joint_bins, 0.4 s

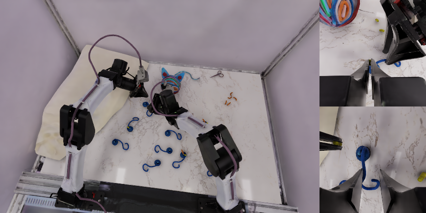R joints 31 126 81 6 -6 37, 452 30 33, 59 52 -61, 16 -82 -55, 29. L joints -13 140 121 -45 56 52, 495 61 88, 5 -86 -50, -98 -13 12, 3. Camera 54 -30 864, 44 2 -90, 6 -100 1

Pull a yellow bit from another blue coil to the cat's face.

140 93 101 118 141 122 60 109 110 73 210 95 44 0
